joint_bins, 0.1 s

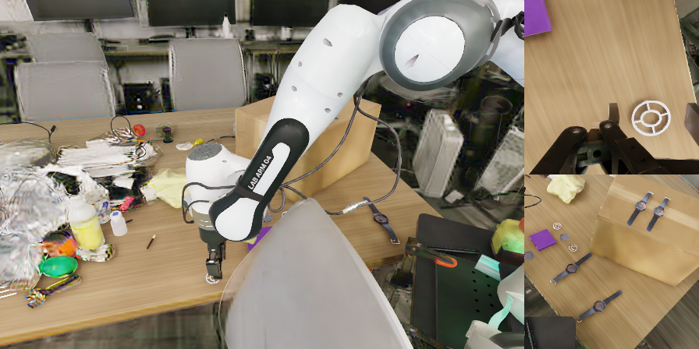R joints 5 58 1 -95 -9 152 -8, 634 74 39, -2 -1 -100, -39 92 0, 55. Camera 309 544 700, 35 -76 -55, -90 -43 3

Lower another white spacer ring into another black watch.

128 130 128 129 128 129 128 172
